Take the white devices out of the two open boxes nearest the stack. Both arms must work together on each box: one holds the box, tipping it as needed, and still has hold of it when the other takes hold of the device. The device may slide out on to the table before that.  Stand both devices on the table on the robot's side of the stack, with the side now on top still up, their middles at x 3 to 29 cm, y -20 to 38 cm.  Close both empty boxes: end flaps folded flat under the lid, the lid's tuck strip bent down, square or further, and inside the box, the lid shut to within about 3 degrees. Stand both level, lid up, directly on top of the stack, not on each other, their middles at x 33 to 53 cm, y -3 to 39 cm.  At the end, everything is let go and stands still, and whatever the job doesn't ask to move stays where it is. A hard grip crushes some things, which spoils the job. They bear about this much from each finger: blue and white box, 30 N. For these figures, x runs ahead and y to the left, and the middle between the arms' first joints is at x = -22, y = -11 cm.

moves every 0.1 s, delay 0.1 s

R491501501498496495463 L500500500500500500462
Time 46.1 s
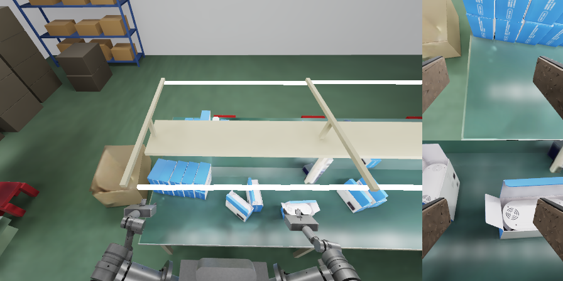C549 R618792356501564577600501497078e614765209 L396785364501580560600500498078e389782250

R484503502497493490462 L498498502501499500462
R467505504493486480481 L498498502501499500481
R453507505489480471500 L499499501500500500495
R445505508489477468500
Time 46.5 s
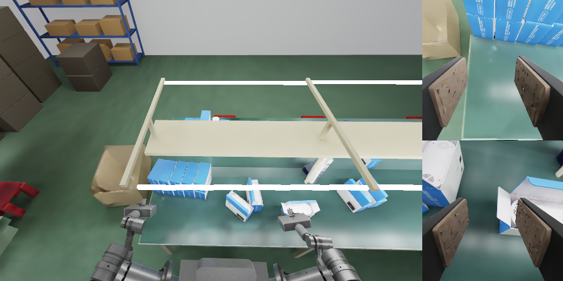C549 R607795356504571570597480514043e614771218 L396785364501580560600500498042e389782250

R443506508489476467500
R441505509490474468500
R447505509491474469500
R456503507494470475500
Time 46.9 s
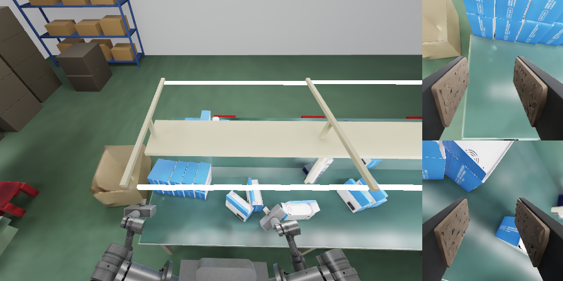C549 R583799358516579559565446554042e613783245 L396785364501580559600500498040e389782250

R468502504495467480500
R481502501496463486500
R490502500497460491500
R492503498497458493500
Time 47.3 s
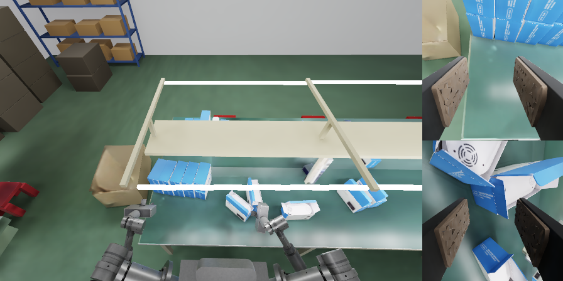C549 R568801359504581558510441580042e621785260 L396785364501580559600500498040e389782250

R494503498496458493500
R494503498496461493500
R492502498497462493500
R497501500498473495500
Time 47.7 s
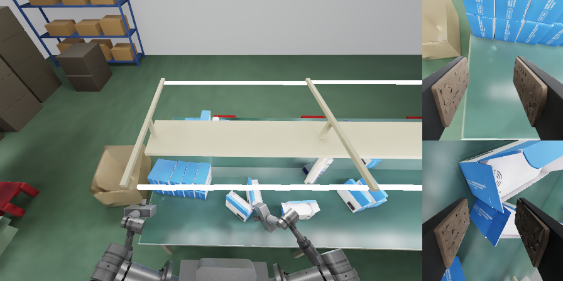C549 R564803356478586547454449572042e641779267 L396785364501580559600500498040e389782250

R499500502499484497500
R501500503500493498500
R501499503
R502500503
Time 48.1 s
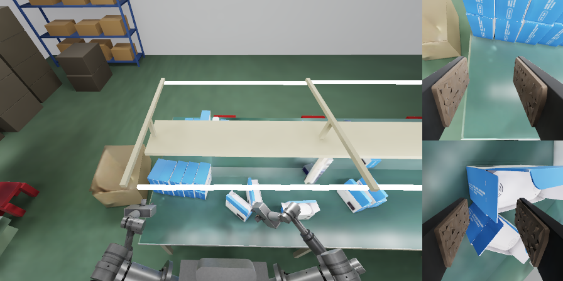C549 R563802356471587540437452561042e648775274 L396785364501580559600500498040e389782250

R502500503
R502499503
R501499502
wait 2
R498505502501501498500
R496509503501502496500
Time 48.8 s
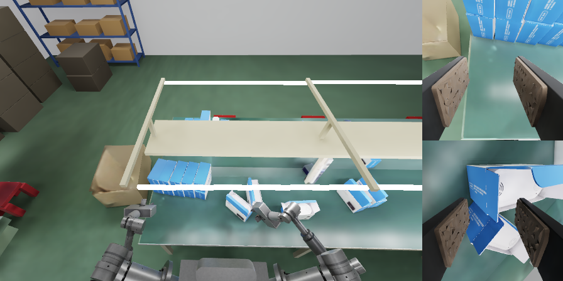C549 R563803356473587541437452561042e648775275 L396785364501580559600500498040e389782250

R492518506501503491500
R488526509502505487500
R490523509501503492500
R493518508501500497500
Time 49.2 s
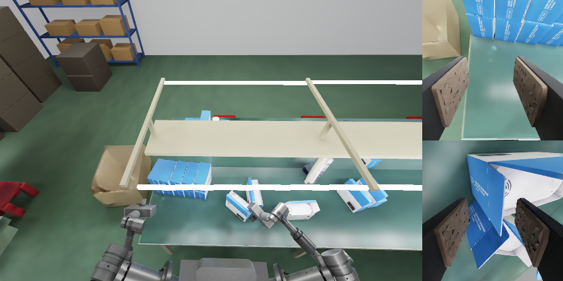C549 R560811359486589543434459564042e641778280 L396785364501580559600500498040e389782250

R497512506
R498507504
R499503502
hold
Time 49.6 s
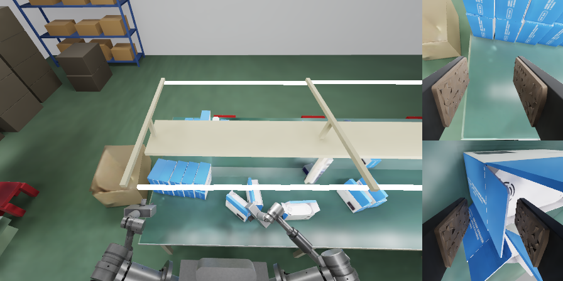C549 R559816362489589543434461564042e639779282 L396785364501580559600500498040e389782250

hold
hold
R502501498500500500465
R505502496500500500465
R504502498500501499484
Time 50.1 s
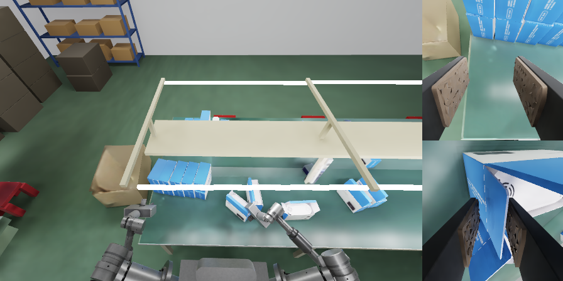C549 R559816362488589544434460564015e639779281 L396785364501580559600500498040e389782250

hold
hold
hold
hold
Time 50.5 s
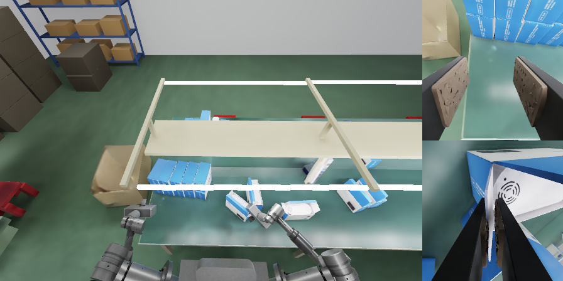C549 R560817361489589544434461564004e640778280 L396785364501580559600500498040e389782250

R500500500500500500496
hold
hold
hold
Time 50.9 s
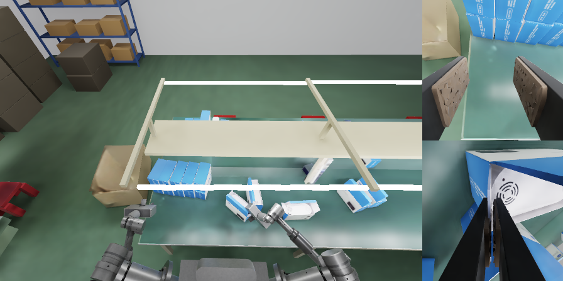C549 R560817361489589544434461564001e640778281 L396785364501580559600500498040e389782250

hold
R498498501499500500506
R496495502498499499500
R491491503497499497500
R485488503497498496500
R468492498500494499500
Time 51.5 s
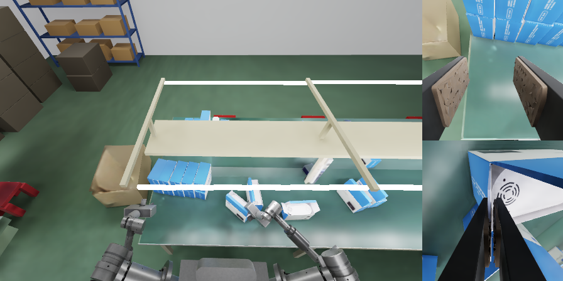C549 R558815361493592540433466566001e636779286 L396785364501580559600500498040e389782250

R453497492502491503500
R447499489503490505500
R448500489504490504500
R448500497503486504500
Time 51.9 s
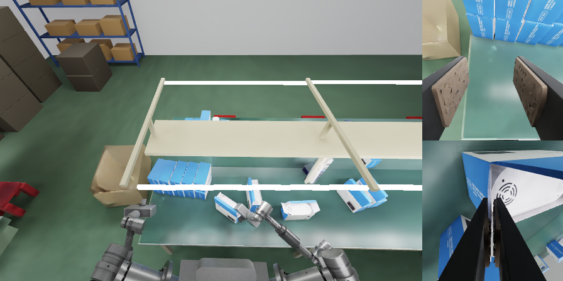C549 R539813359484590542427461556001e627780292 L396785364501580559600500498040e389782250

R448499506502481504500
R450500512501479502500
R451500517500477501500
R461502516501481503500
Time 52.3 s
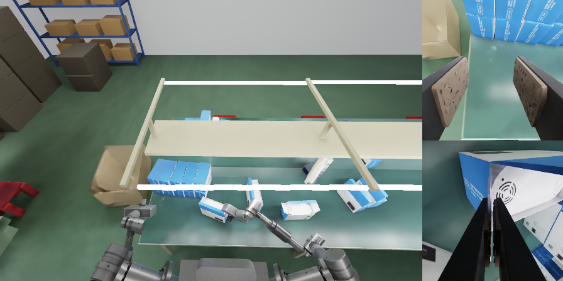C549 R517814363469588537416457532001e620779300 L396785364501580559600500498040e389782250

R473506512501486504500
R488507506500492504500
R499506502501498504500
R500503501
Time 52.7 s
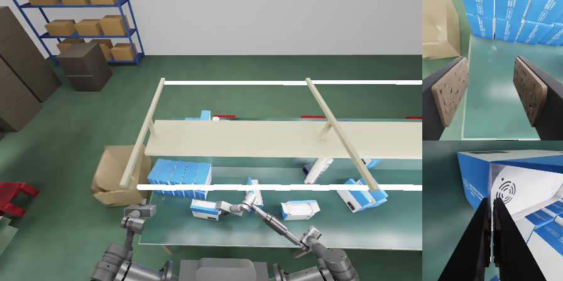C549 R507815367458585531414451515001e617777306 L396785364501580559600500498040e389782250

R501502500
hold
hold
L504501503501501499500e500500499
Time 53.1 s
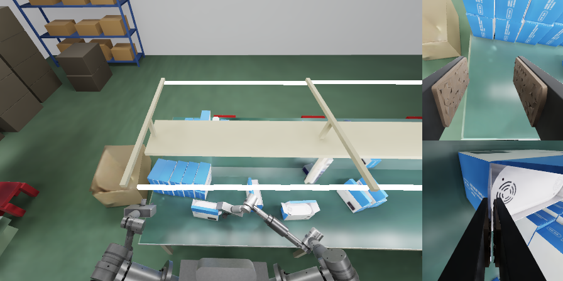C549 R508817367457585532415451516001e619778304 L396785364501580559600500498040e388782250

L516505510502504496500e496499500
L532509518502507493500e490499503
L545512523503509489500e486498506
L556515524503511485500e482497506
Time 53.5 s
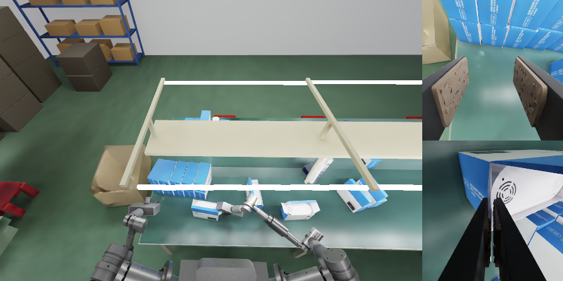C549 R508817367457584532415450516001e619778304 L406787370512578561599492490040e386781251

L562518521502511482500e480496507
L564520517500509480500e478495508
L560520512498507478500e477494509
L554519508496505477500e478494509
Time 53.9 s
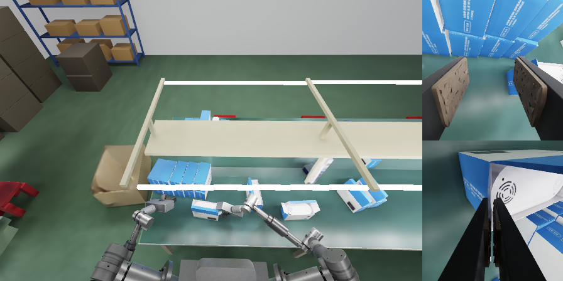C549 R508817367457584532415450516001e619778304 L433795378543569558590464477040e377780254

L544517506495501477500e479493508
L534515505494499478500e480493507
L522514505493497481500e482493507
L515511505494496485500e486494506
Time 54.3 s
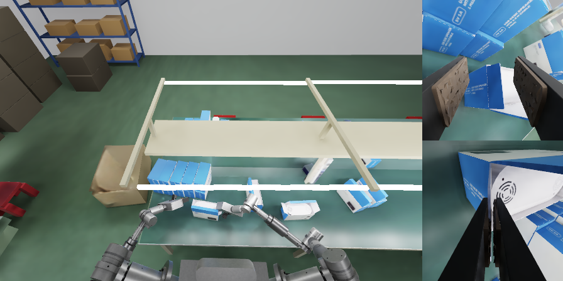C549 R508817367457584532415450516001e619778304 L452802380565555552572434480040e369777257

L508509504495497489500e489495505
L503506503497498494500e493497503
L500502501e498499501
hold
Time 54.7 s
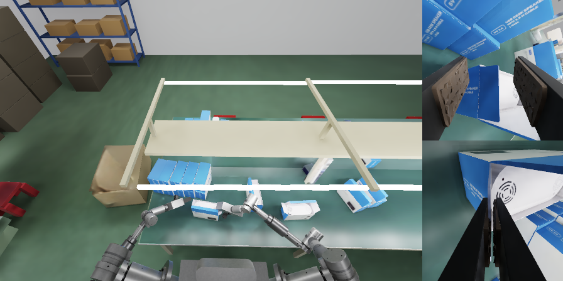C549 R508817367457584532415450516001e619778304 L455806381570550552563424488040e365775259

hold
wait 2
L503502499
L506505498
L510510496
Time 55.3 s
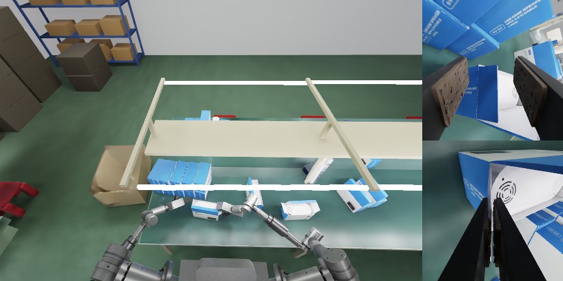C549 R508817367457584532415450516001e619778304 L456806381570549552563424488040e365775259

L515514495500499500500
L516514496
L514514497
L508511498
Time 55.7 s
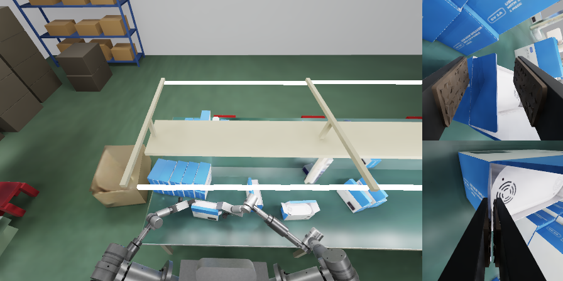C549 R508817367457584532415450516001e619778304 L462811380570549552563423488040e370777257

L502508499
L500504500
hold
hold
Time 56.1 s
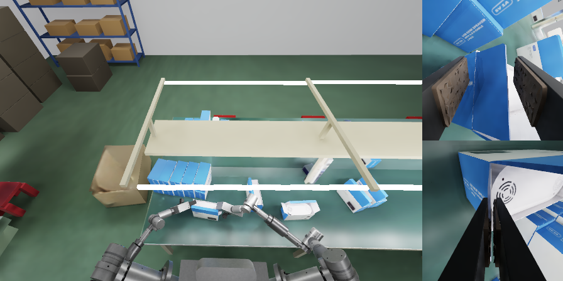C549 R508817367457584532415450516001e619778304 L463814379569549552563424488040e371778257

hold
L498503500500500500465
L496505501500500500465
L496506501500500500485
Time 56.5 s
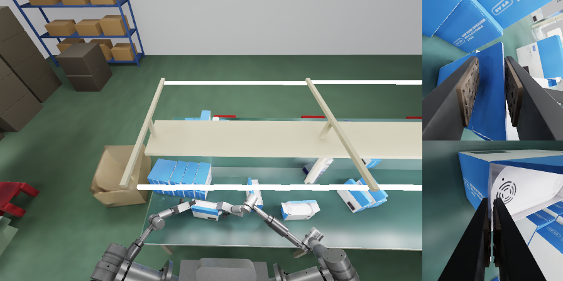C549 R508817367457585532415451516001e619778304 L462815380569549553564424488013e371778257

L497506500
L498504500
hold
hold
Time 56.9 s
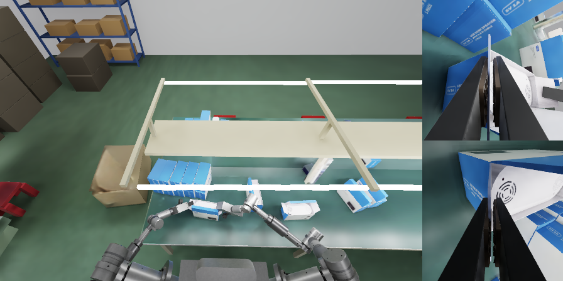C549 R508817367457584532415450516001e619778304 L461817380569549552563424488003e370777257

hold
L500500500500500499496
hold
hold
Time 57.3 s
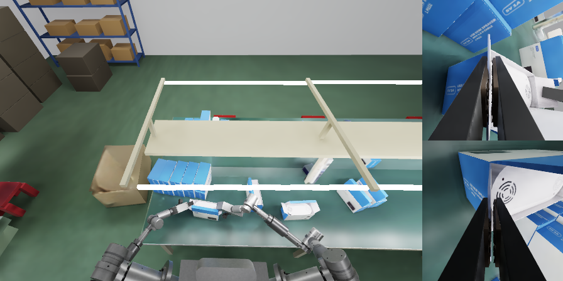C549 R508817367457584532415450516001e619778304 L461817380570549552563423488001e369777257

hold
hold
R501494498497500504500 L500495498497500499506
R501489497495499507500 L500490496494499498500
R503488494489500514500 L500490491486497494500
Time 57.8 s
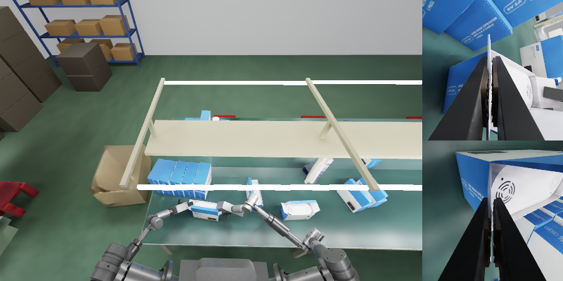C549 R508815366453584529417448517001e621778303 L460817379570551551563423491001e369777257

R505488491484501520500 L499490487479496490500
R506492490481502522500 L500493486476494488500
R506496490479504522500 L500497485475493488500
R506501490479506521500 L499501485475492488500
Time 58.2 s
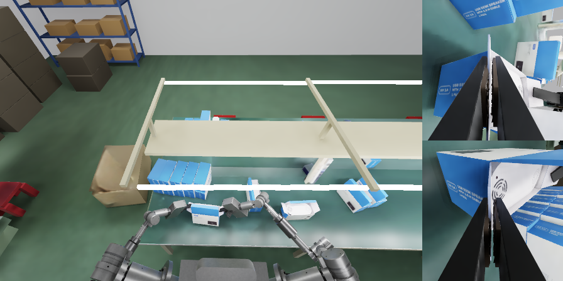C549 R509811362430571512436431533001e626780293 L460814372573556539552417521001e370778259

R504503490478507521500 L500503485475490488500
R504507490477509520500 L500507484475489489500
R505509491477511519500 L500510484475488489500
R504511490477513517500 L500512484475486490500
